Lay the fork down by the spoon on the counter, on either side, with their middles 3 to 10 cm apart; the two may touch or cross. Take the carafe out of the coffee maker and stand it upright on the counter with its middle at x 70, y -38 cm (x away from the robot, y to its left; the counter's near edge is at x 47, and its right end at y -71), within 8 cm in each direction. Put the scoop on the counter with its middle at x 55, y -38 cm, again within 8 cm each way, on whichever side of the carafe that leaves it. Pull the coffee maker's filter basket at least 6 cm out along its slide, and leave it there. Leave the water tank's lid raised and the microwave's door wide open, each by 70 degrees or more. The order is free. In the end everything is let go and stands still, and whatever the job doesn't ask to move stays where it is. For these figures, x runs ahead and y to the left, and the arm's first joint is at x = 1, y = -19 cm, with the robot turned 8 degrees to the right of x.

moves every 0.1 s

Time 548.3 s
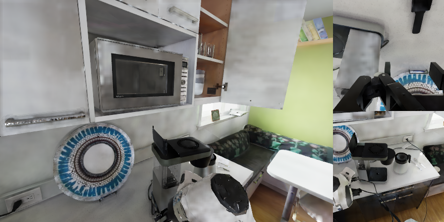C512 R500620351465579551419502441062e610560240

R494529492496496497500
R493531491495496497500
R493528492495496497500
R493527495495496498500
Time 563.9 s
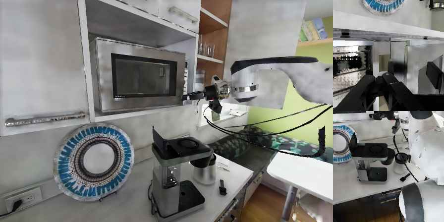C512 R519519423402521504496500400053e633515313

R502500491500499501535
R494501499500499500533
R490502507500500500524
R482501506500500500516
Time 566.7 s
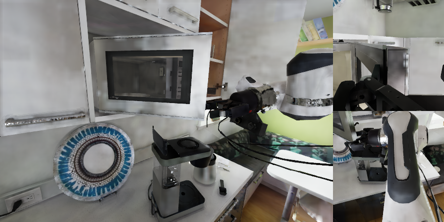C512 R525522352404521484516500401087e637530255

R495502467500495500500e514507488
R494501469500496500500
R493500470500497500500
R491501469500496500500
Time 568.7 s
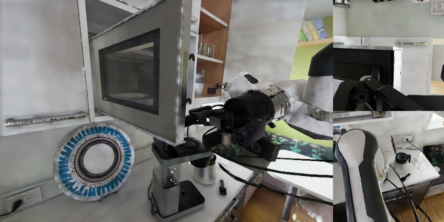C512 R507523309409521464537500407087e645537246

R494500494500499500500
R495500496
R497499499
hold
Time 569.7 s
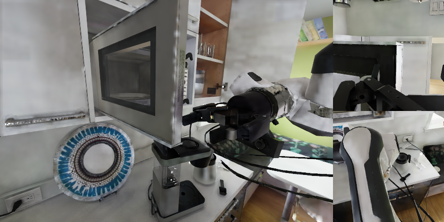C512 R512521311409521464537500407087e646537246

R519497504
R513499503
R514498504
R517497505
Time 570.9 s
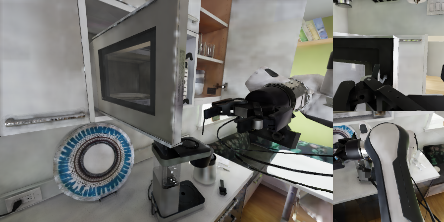C512 R523518315409521463537500407087e650538246

R502500499
hold
hold
hold
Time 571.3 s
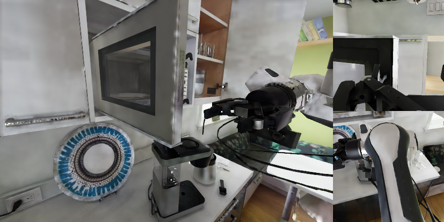C512 R524518315409521463537500407087e650538246

hold
hold
hold
hold
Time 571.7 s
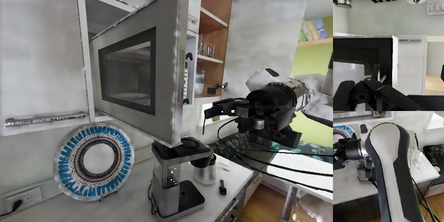C512 R524518315409521463537500407087e651538245

hold
hold
hold
hold
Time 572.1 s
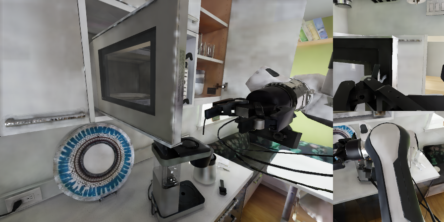C512 R524518315409521463537500407087e651538245

done
